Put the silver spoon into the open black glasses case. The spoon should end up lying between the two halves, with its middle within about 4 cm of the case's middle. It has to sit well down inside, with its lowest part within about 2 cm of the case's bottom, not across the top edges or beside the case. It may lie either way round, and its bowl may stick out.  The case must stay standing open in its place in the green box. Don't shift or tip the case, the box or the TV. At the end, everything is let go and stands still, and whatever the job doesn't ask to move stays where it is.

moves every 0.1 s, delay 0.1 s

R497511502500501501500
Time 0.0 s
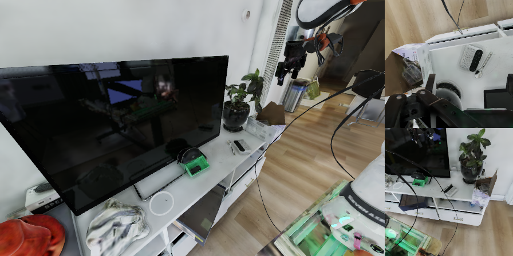C532 R608541413519598511413522456087e636462293

R493521504500502502500
R489534507501504503500
R485543508501505504500
R484546508501506504500
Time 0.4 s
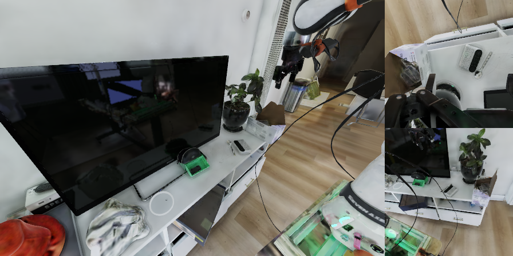C532 R607546414518598511413522457087e636462295

R483547508501506505500
R482547509501506505500
R481547509501506505500
R484536507501505504500
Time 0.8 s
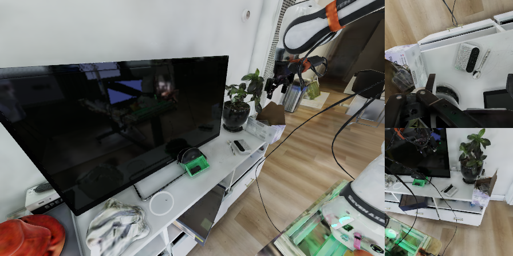C532 R603560416516598511410519461087e633461301

R484536506501506504500
R483537507501506505500
R482542508501506505500
R485535506501505504500
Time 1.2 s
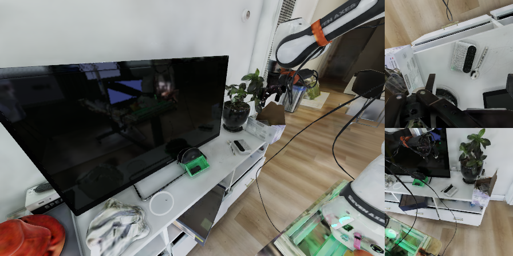C532 R600572418513599511408516465087e631461308

R484537507501505504500
R483539508501506504500
R482543508501506505500
R485536507501506504500
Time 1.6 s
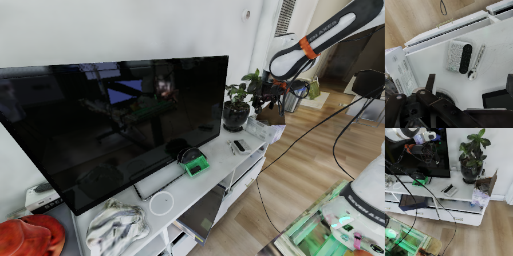C532 R596583420511599511406514469087e628461316

R485537507501506504500
R485539508501506504500
R483543509501506505500
R486535508501505504500
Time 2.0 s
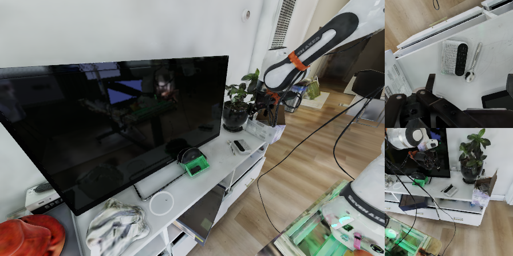C532 R592594422508599511404511473087e624463325

R486537508501505504500
R485538510501506504500
R483542512501506504500
R485535511501505503500
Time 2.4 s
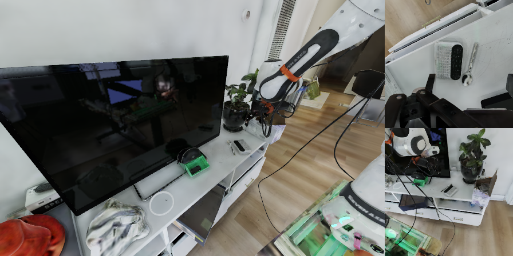C532 R589606423505599511403507477087e621466334

R484537513501505503500
R483538514502505503500
R481542515502505503500
R484535514502504502500
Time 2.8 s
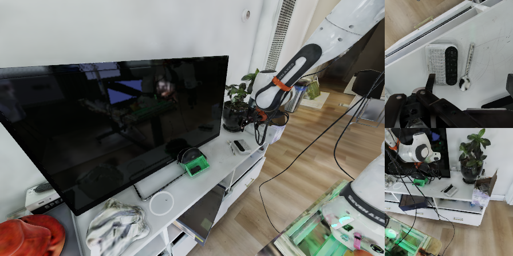C532 R586617425502599511402504482087e617470343

R486535514502504502500
R488531515502504502500
R489528514502504502500
R490525513502503501500
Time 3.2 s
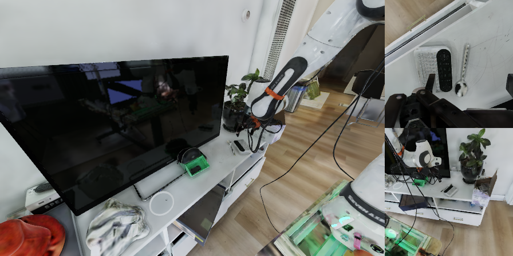C532 R582627426500599511401501486087e613476352

R491521512502502501500
R493514511
R495511510
R496509510502502500500
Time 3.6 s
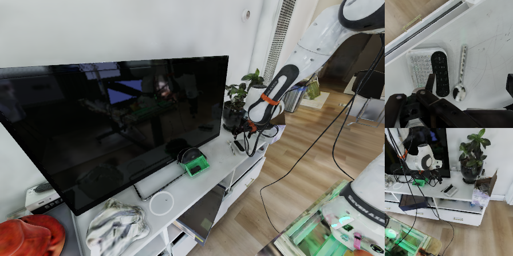C532 R580634427499599511401500487087e611480357

R496508509502502500500
R495509509502502501500
R495509509502502501500
R495509508
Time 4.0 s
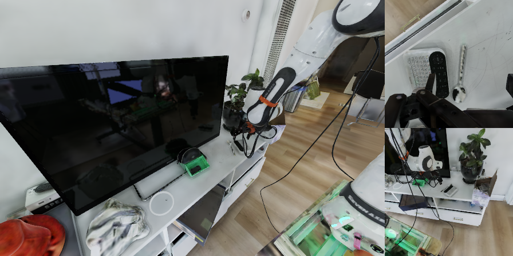C532 R579636428498599511401500489087e610482359

R496507508
R497504507
R498502507
R498500506
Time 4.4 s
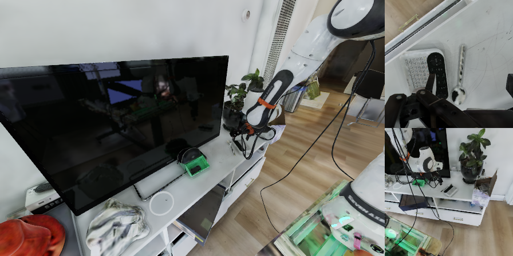C532 R578638429498599511401499489087e609483360

R498499506
R498499506
R499500505
R499500503
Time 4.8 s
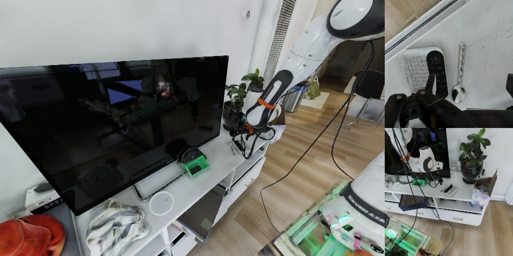C532 R578638429498599512401499490087e609484360

hold
hold
hold
hold
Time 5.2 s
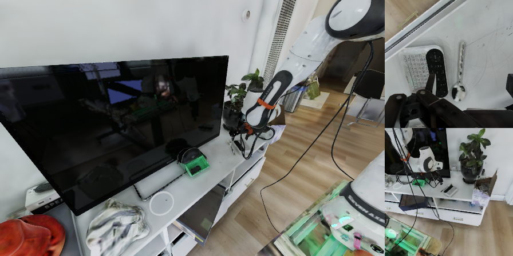C532 R578638430498599513400499490087e608484360

R498511500500500500481
R496522500500501500481
R494536500500501500465
R492546500500501500475
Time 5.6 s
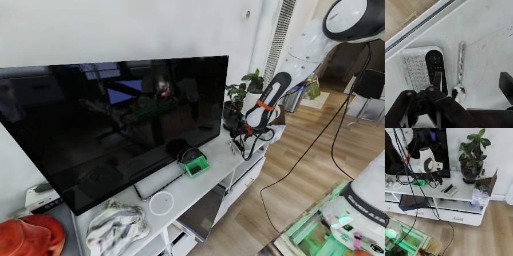C532 R577641430498599513400499490069e607486362

R492549501500501500485
R495549503500501500475
R499545504500501500481
R501539505501501500484
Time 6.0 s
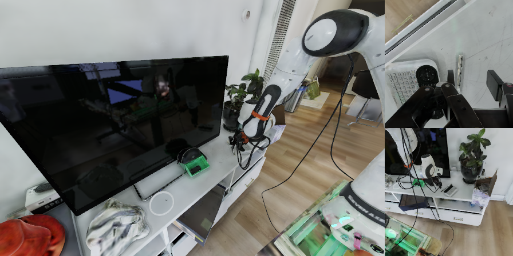C532 R576654429498599513400499491040e602495368

R502529505501500500495
R502523504500500500494
R502518504500500500494
R502514504500500500494
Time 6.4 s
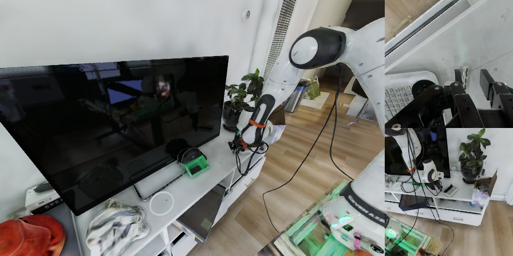C532 R577664430498599513400499491026e599503372

R502510503
R502509502
R501509501
R500507501
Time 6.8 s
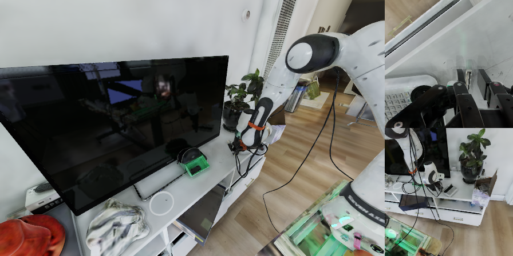C532 R577667430499599513400500491022e598506373

R500508501
R500509501
R500508501
R500505501
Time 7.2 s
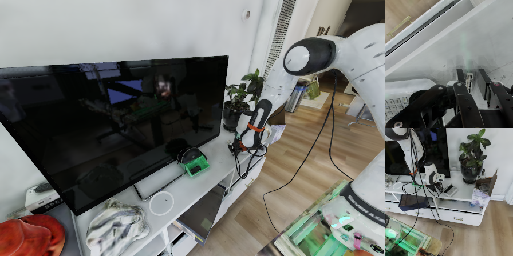C532 R577669430498599513400500491022e598508374

R500503501
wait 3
R501500500
R501499500
R501499500500501500477
